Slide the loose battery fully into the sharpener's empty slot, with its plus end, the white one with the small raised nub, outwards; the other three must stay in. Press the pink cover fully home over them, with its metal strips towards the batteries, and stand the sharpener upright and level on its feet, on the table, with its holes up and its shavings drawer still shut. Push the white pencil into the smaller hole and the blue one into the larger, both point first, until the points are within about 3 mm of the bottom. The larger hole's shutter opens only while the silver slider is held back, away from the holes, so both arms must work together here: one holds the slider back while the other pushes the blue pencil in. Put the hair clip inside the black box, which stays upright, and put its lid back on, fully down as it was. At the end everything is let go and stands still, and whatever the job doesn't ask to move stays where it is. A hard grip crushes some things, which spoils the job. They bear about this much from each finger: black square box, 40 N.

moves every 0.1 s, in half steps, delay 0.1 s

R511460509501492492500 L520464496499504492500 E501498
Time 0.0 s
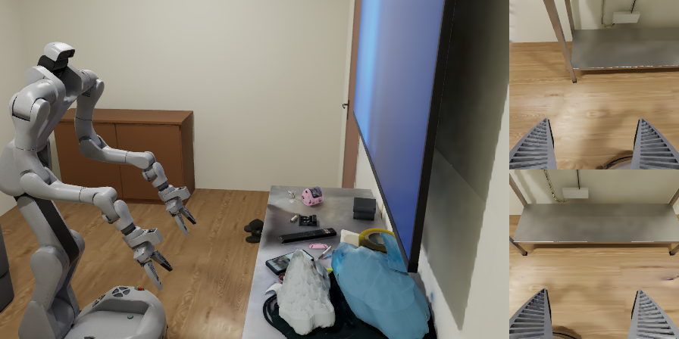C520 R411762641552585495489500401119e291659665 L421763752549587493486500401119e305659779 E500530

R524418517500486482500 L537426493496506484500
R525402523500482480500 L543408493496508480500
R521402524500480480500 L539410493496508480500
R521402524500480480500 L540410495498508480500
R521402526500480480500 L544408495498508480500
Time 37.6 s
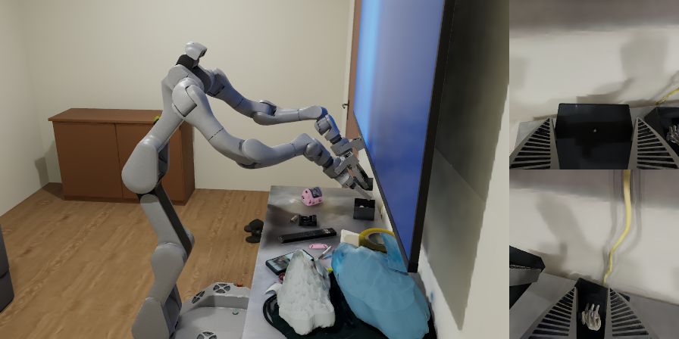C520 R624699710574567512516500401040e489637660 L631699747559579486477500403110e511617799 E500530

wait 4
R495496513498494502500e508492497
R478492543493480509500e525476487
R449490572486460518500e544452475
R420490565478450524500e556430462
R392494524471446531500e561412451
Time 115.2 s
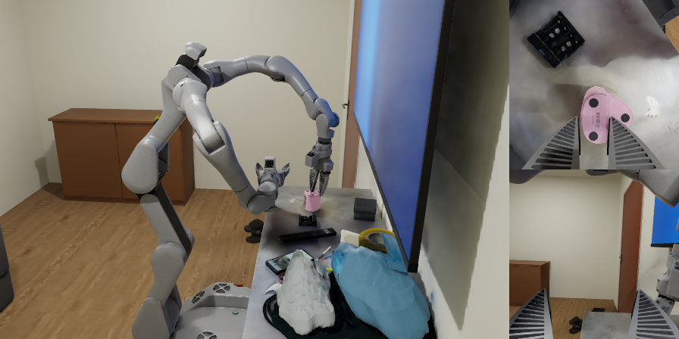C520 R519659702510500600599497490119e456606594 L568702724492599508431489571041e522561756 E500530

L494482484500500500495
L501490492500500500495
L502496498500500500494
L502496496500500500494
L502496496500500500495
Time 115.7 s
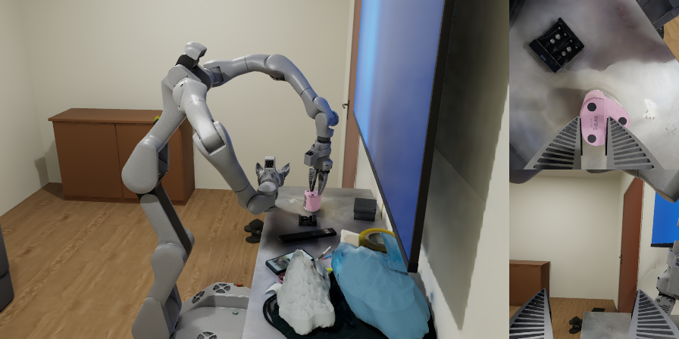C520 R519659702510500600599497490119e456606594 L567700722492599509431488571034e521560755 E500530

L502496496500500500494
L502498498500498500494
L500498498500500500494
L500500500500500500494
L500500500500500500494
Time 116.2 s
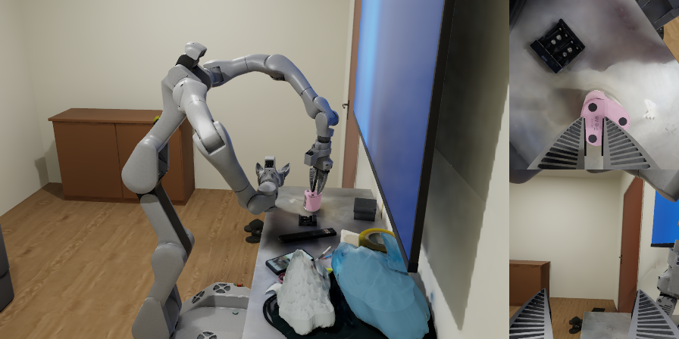C520 R519659702510500600599497490119e456606594 L567700722492599508431488571022e521560755 E500530

L500500500500500500494
L500500500500500500494
L500500500500500500494
L500500500500500500495
L500500500500500500495
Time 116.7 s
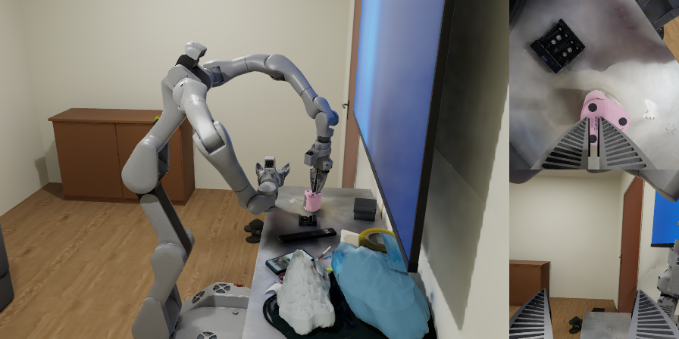C520 R519659702510500600599497490119e456606594 L567700722492599508431488571011e521560755 E500530

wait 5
L500502500
L500504500
L500506500
L500508500
L500510500
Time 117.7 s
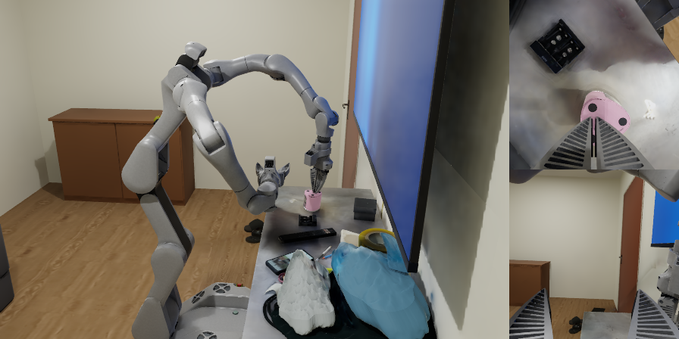C520 R519659702510500600599497490119e456606594 L567700722492599508431488571003e521560755 E500530

L500510502
L500508502
L500508504
L500510504
L500510504
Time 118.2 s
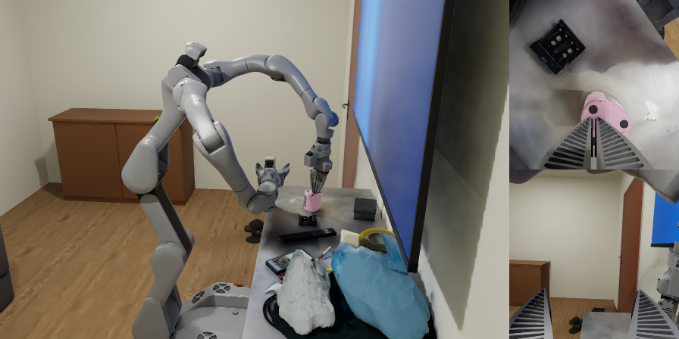C520 R519659702510500600599497490119e456606594 L567701721492599508431489571003e521561755 E500530

L500510504
L500508504
L502508504
L502506504
L500504504
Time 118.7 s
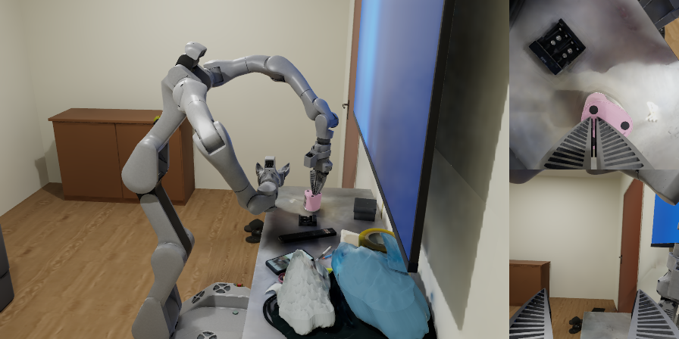C520 R519659702510500600599497490119e456606594 L567702721492599508431489571003e522561754 E500530

L500504504
L503504506
L500504504
hold
hold
hold
L500504502
L500504502
L500504502
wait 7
L498482502494494501500
L496460504488488499500
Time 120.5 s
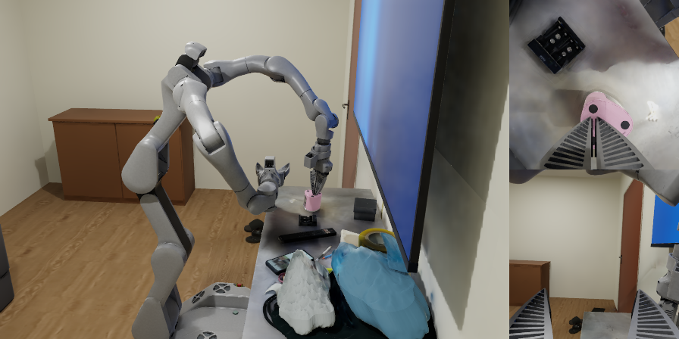C520 R519659702510500600599497490119e456606594 L567702722492599508431489571003e522561756 E500530

L498460504480478498500
L504472502474472497500
L500482504472470499500
L499484506474470499500
L499486508474470499500
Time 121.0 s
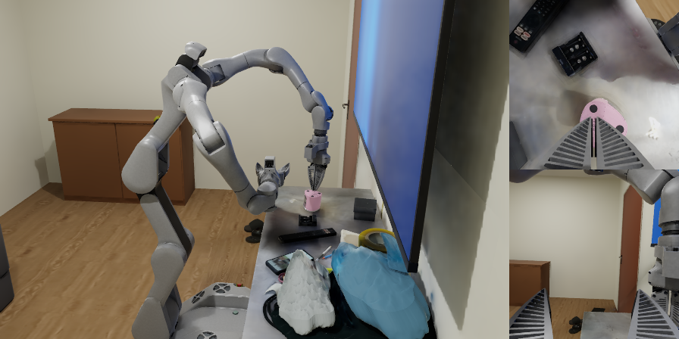C520 R519659702510500600599497490119e456606594 L566697722494599487418503557003e522553772 E500530

L499484508474472499500
L497484508472472501508
L497484506472470501508
L496486504472470499533
L496484502472472499529
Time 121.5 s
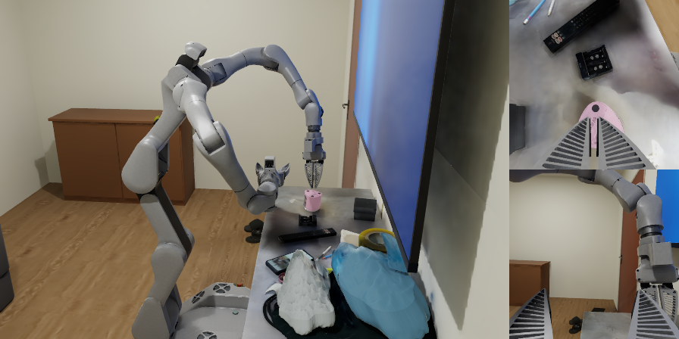C520 R519659702510500600599497490119e456606594 L565695723501593464407514533015e519552792 E500530

L496484500472472499540
L498484500472472499531
L496484500472472499540
L496482500470470499533
L496484500470470501540
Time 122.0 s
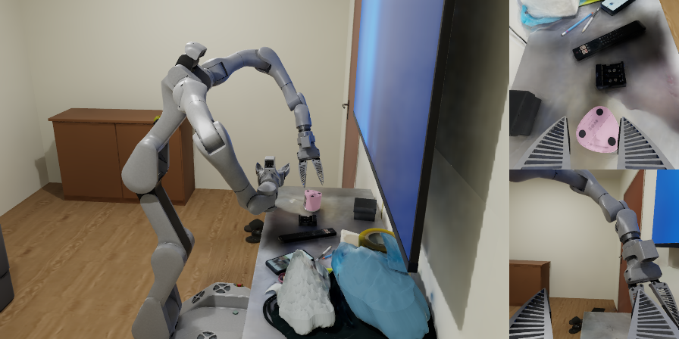C520 R519659702510500600599497490119e456606594 L565692724514582445402521506079e512556810 E500530

L496486502470472501534
L496492500482484500521
L496496498494494501508
L500494496
L500496498
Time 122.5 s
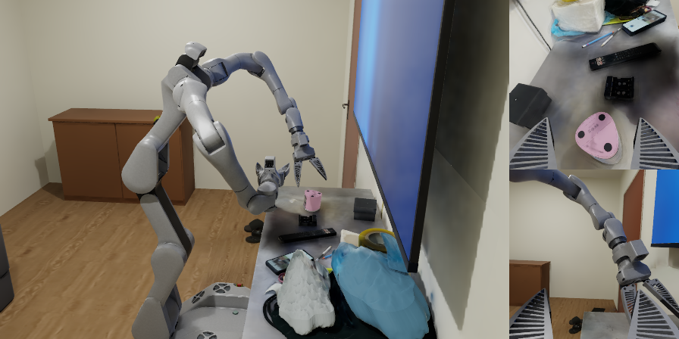C520 R519659702510500600599497490119e456606594 L564690725523573436403520488118e507562820 E500530

L502496498
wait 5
L500502496498500500500e502504500
L501508490492496499500e504516500
L500516480486492497500e508530499
L494526477479490496500e510546499
L487530475474486497500e512560499
L482532480470482499500e510568497
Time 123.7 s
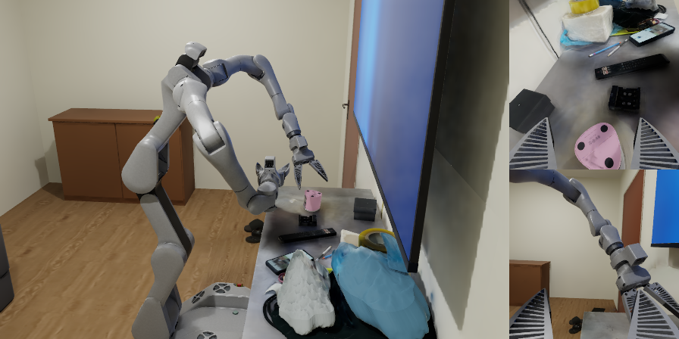C520 R519659702510500600599497490119e456606594 L565692720530564429405522480118e508568820 E500530

L481532490468478499500e508576497
L478530502468474501500e504580498
L472530517470470503500e498580498
L471528531470468505500e494578499
L470526541473468507500e490574499
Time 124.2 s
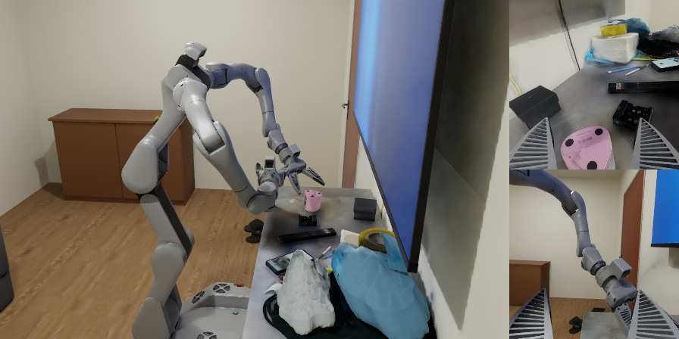C520 R519659702510500600599497490119e456606594 L563696720548543424413514453118e508585820 E500530

L471526547477470508500e488566499
L473524547483474508500e486554499
L476520539486480505500e488542499
L480514524492490503500e492528499
L487510509e496512500
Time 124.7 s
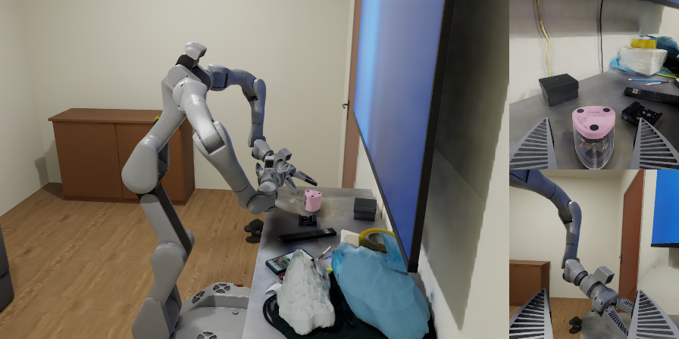C520 R519659702510500600599497490119e456606594 L559700731564533431426501433118e506598820 E500530

L494504503
L496502500
hold
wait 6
L504510496500498500495
L507522493500498500495
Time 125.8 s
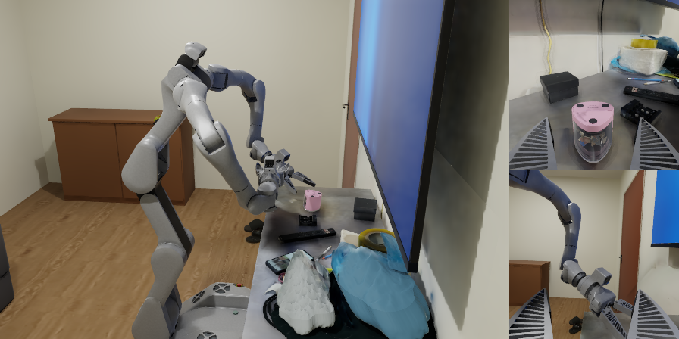C520 R519659702510500600599497490119e456606594 L558701732564533431426500432118e505600820 E500530

L507528491500498502494
L505530493500498502494
L505526491500498500495e497524490
L505524493e497524492
L500526500
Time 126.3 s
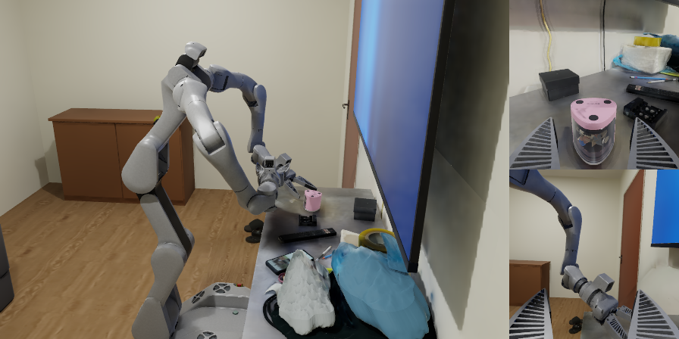C520 R519659702510500600599497490119e456606594 L560706730565532431427500431108e506605817 E500530

L503518494
L511510489
L511506489
L509506491
L509508491
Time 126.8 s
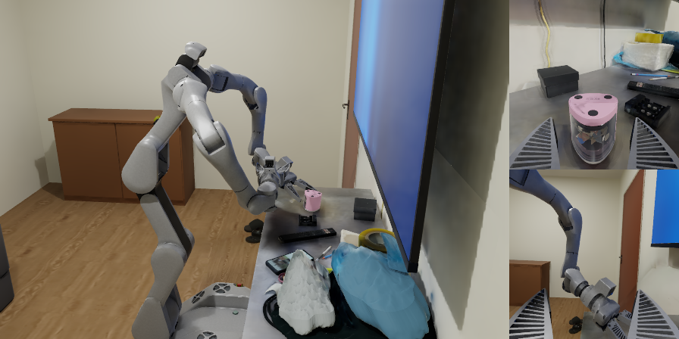C520 R519659702510500600599497490119e456606594 L562709728565533432428500431108e507608815 E500530

L509508491
L507508493
L507508493
L508508495
L506506495
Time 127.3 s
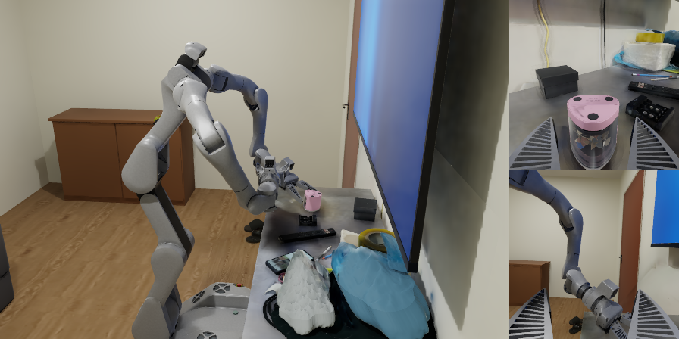C520 R519659702510500600599497490119e456606594 L563709726565533432428500431108e508608813 E500530

L506506495
L506506495
L506506495
L506506497
L506506497
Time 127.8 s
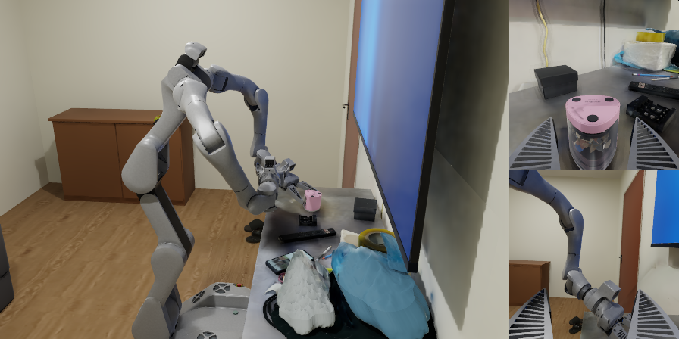C520 R519659702510500600599497490119e456606594 L564710725565533432427500431108e508609812 E500530

L506506497
L504504496
L504506496
L506506497
L506506497
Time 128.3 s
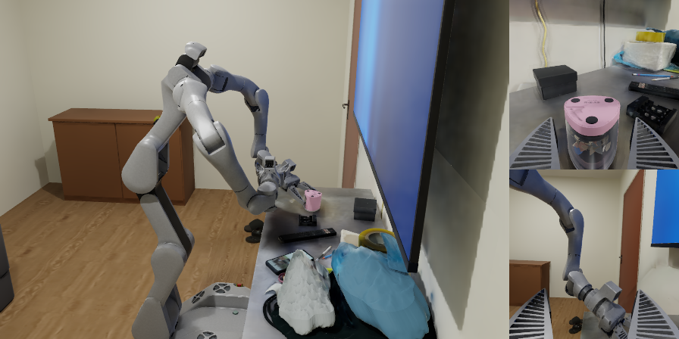C520 R519659702510500600599497490119e456606594 L565710724565533431427500431108e508609811 E500530

L506504497
L506504497
L504504500
L502504500
L502504500
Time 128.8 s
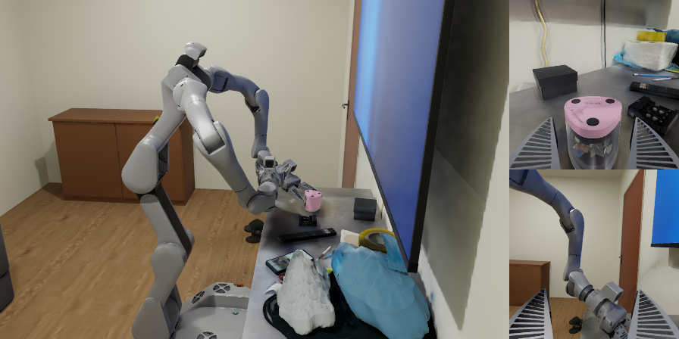C520 R519659702510500600599497490119e456606594 L566711723565533432427500431108e509610810 E500530

L502504500
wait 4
L500500500500500502494
L500500500500500502494
L500498500498500500488
L500500502500500500488
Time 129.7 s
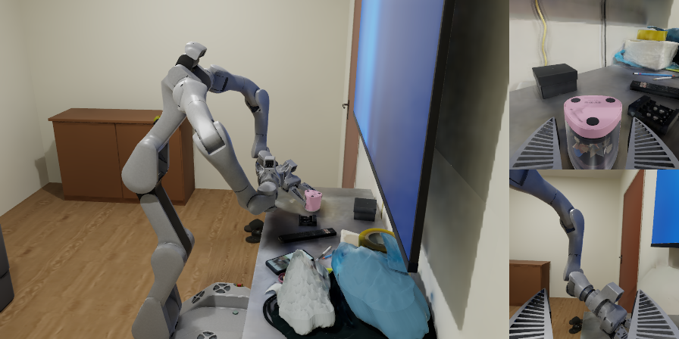C520 R519659702510500600599497490119e456606594 L566711723565534432428500431100e509609810 E500530

L500500500500500500488
L500500498500500500488
L500500500500500500488
L500500500500500500488
L500500500500500500488
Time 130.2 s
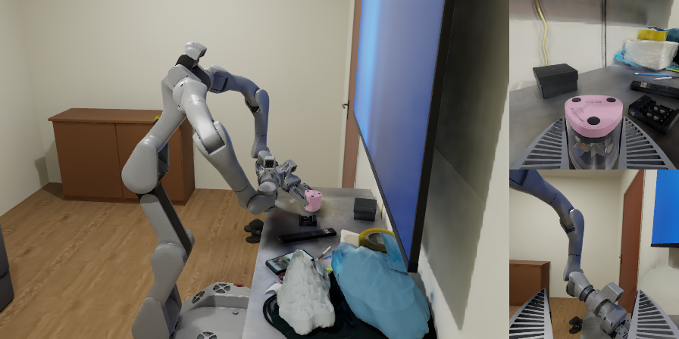C520 R519659702510500600599497490119e456606594 L566711724565534432428500431076e509610810 E500530

L500500500500500500488
L500500500500500500494
L500500500500500500494
L500500500500500500494
L500500500500500500504
